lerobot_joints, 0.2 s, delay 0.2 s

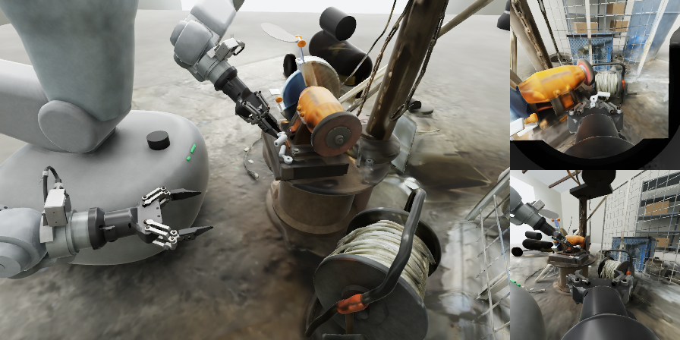R joints -112 40 27 103 33 37 -8, 313 -267 320, 87 47 -14, 47 -88 0, 96. L joints -3 -56 75 -121 -90 0 -70, 440 -28 361, 73 -27 -63, -35 -94 -1, 21. Camera 455 -611 699, -9 78 -62, 99 12 0
{"right_j1.pos": -112.4, "right_j2.pos": 40.1, "right_j3.pos": 27.0, "right_j4.pos": 103.4, "right_j5.pos": 32.9, "right_j6.pos": 36.8, "right_j7.pos": -8.4, "right_grip.pos": 99, "left_j1.pos": -2.5, "left_j2.pos": -55.8, "left_j3.pos": 75.3, "left_j4.pos": -120.7, "left_j5.pos": -90.3, "left_j6.pos": 0.2, "left_j7.pos": -70.0, "left_grip.pos": 22}

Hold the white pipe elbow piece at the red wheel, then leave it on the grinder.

{"right_j1.pos": -112.4, "right_j2.pos": 40.1, "right_j3.pos": 27.0, "right_j4.pos": 103.4, "right_j5.pos": 32.9, "right_j6.pos": 36.8, "right_j7.pos": -8.4, "right_grip.pos": 100, "left_j1.pos": -4.1, "left_j2.pos": -57.9, "left_j3.pos": 69.8, "left_j4.pos": -114.8, "left_j5.pos": -94.1, "left_j6.pos": 4.7, "left_j7.pos": -66.4, "left_grip.pos": 0}
